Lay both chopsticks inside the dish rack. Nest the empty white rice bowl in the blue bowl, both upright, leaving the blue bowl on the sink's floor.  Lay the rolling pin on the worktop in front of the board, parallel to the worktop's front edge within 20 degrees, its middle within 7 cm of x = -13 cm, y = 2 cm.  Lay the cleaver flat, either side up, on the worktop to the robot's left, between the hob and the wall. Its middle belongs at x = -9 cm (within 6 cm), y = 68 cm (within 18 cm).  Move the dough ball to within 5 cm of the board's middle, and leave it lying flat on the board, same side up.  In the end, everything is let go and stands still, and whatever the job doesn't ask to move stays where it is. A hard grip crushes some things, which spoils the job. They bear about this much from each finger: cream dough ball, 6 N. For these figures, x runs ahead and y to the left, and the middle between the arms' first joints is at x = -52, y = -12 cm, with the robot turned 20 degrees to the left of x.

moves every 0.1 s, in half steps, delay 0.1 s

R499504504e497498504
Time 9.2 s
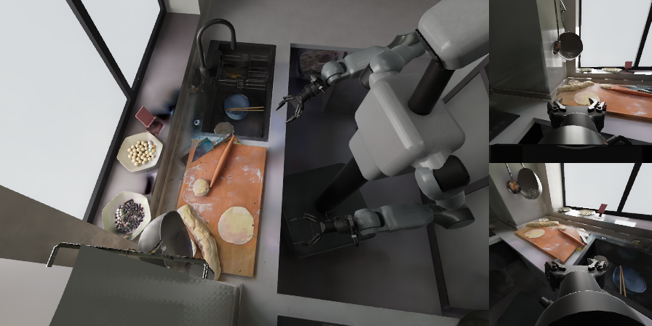C564 R550772439433561458448502586090e686707491 L544773299404526491489493599089e706755319

R500514512505496497500e487492516
R499528526510492492500e471484533
R494538540514488491500e454476548
R487544553516486489500e437468559
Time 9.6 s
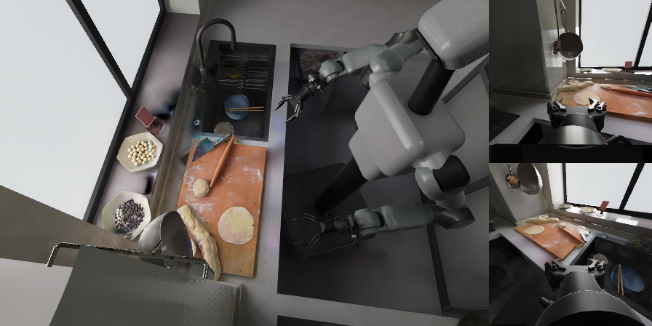C564 R549776443437565458445501584090e682706495 L544773299404526491489493599089e706755319

R480548561519484486500e419462567
R466546567522480484500e400458572
R452540568523478486500e381456572
R434534564525476487500e365454565
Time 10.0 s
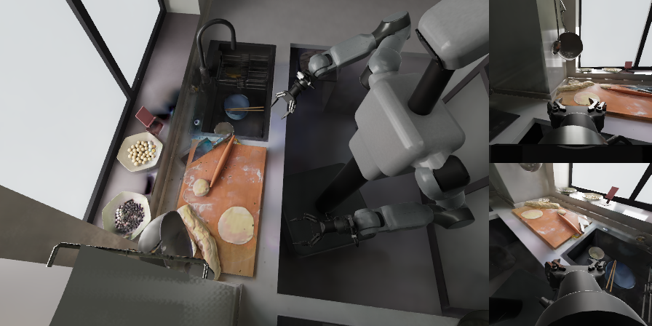C564 R545784455448576461436496577090e666699507 L544773299404526491489493599089e706755319

R418528551523474488500e348458555
R398518532520474490500e334464544
R386512510518474491500e325470528
R376508479516474493500e320478511
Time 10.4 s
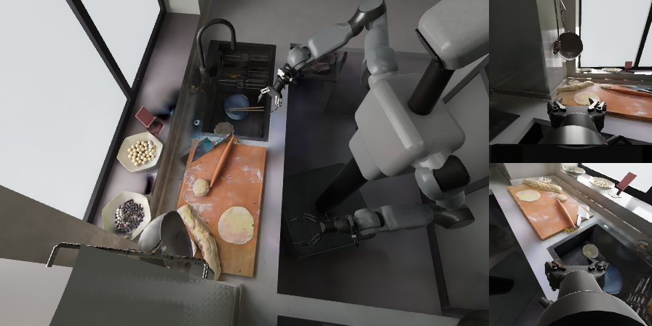C564 R525789465461586466423491563090e633691517 L544773299404526491489493599089e706755319

R371508450512474492500e318488492
R373506419507474493500e320498474
R379504394503476495500e329508459
R394512368499476494500e342518446
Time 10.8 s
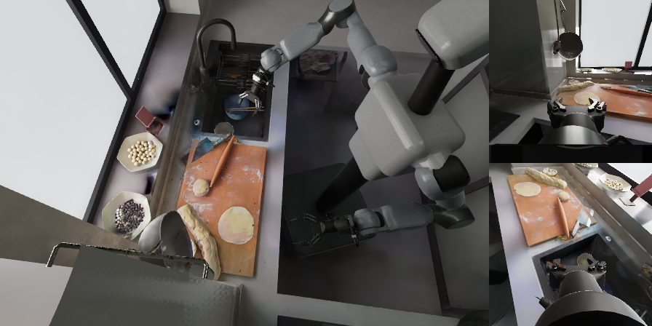C564 R504790456470589466415491551090e604689515 L544773299404526491489493599089e706755319

R405510354497478495500e352524434
R419508345493480495500e370530427
R441512345491482492500e389532425
R458514353491486492500e407534426
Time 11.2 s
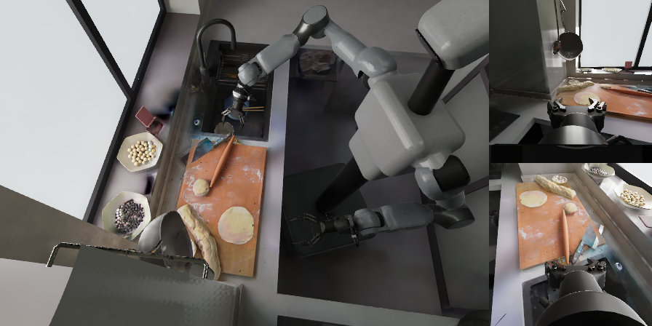C564 R485791427479589459408496538090e576694502 L544773299404526491489493599089e706755319

R472512366491488494500e426532432
R482510388491490494500e442528441
R490508416493492495500e460520455
R496506448496496497500e475514473
